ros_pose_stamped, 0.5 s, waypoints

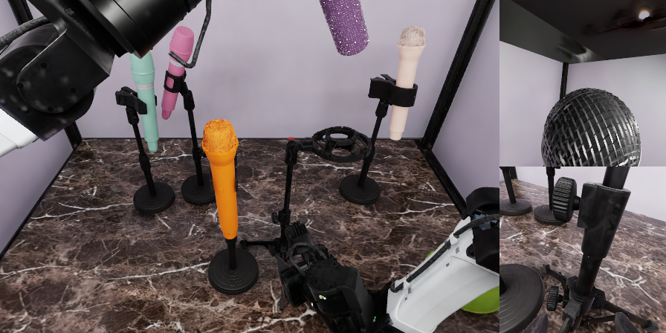R 236 -91 80, 88 38 -29, 43 -90 13, 55. L 176 -50 666, 54 -69 49, -81 -57 9, 40. Camera -171 -21 648, 77 2 -64, 2 -100 -1
right_pose: {position: {x: 0.2355, y: -0.0909, z: 0.0802}, orientation: {x: -0.773, y: -0.214, z: -0.591, w: 0.081}}
right_gripper: {position: 0.0547}
left_pose: {position: {x: 0.1759, y: -0.0504, z: 0.6662}, orientation: {x: 0.466, y: -0.200, z: 0.755, w: 0.416}}
left_gripper: {position: 0.0403}

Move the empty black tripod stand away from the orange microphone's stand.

right_pose: {position: {x: 0.2402, y: -0.0807, z: 0.1089}, orientation: {x: -0.758, y: -0.167, z: -0.618, w: 0.126}}
right_gripper: {position: 0.0556}
left_pose: {position: {x: 0.1969, y: -0.1464, z: 0.5306}, orientation: {x: 0.577, y: -0.283, z: 0.667, w: 0.377}}
left_gripper: {position: 0.0000}
